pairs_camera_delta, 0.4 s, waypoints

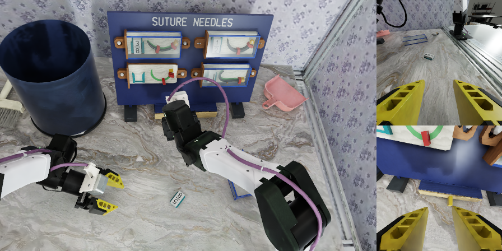R -29 -20 881, -16 -35 92, 97 -21 9, 40. L -186 184 769, 88 38 29, -18 83 -53, 48. Camera 841, 11 -51 -85

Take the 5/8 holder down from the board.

R: position x=+8 y=-51 z=-23 rotation rx=+18.1 ry=+16.1 rz=-29.6 grip=-1 | L: position x=+0 y=+0 z=+0 grip=-1
